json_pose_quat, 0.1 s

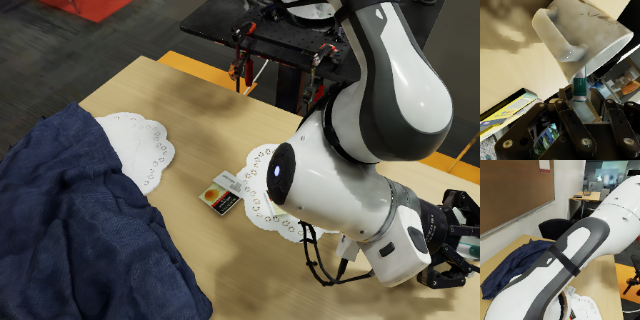R 551 484 111, -36 81 -47, -84 -6 55, 41. Camera 942 304 619, -57 -31 -76, -48 88 0
{"arm": {"position": [0.551, 0.484, 0.111], "rotation": [0.123, -0.528, 0.675, 0.501], "gripper": 0.041}}

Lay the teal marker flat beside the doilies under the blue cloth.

{"arm": {"position": [0.550, 0.484, 0.111], "rotation": [0.122, -0.528, 0.674, 0.501], "gripper": 0.038}}
